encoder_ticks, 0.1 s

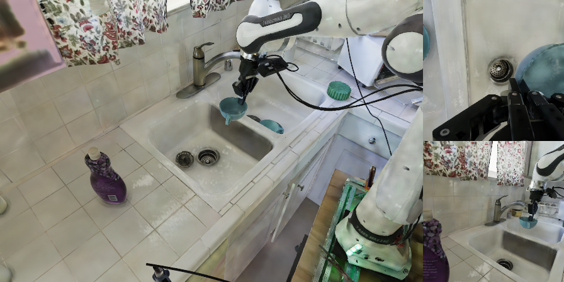R joints -8 5 -15 -117 16 119 -18, 531 -170 127, 4 21 -98, 20 95 22, 5. Camera 206 568 761, 36 -58 -73, -85 -52 0
1956,2109,1879,716,2226,3407,1841,5

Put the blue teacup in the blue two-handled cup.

1925,2127,1856,729,2232,3400,1784,0
